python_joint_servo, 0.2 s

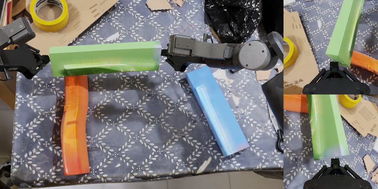R joints 49 45 -50 -84 12 11 54, 535 -136 123, 36 67 -64, 91 -11 40, 0. L joints -93 59 113 -88 -65 11 -36, 513 162 130, 33 -67 -67, -92 -38 -8, 0. Camera 160 -1 883, 32 -9 -94, -4 -100 8
right.servo_j([0.857, 0.794, -0.866, -1.465, 0.209, 0.189, 0.947])
right.gripper.move(0.000)
left.servo_j([-1.629, 1.035, 1.974, -1.530, -1.132, 0.194, -0.622])
left.gripper.move(0.000)

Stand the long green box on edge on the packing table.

right.servo_j([0.861, 0.777, -0.869, -1.420, 0.162, 0.092, 0.899])
left.servo_j([-1.606, 0.991, 1.966, -1.513, -1.088, 0.117, -0.569])
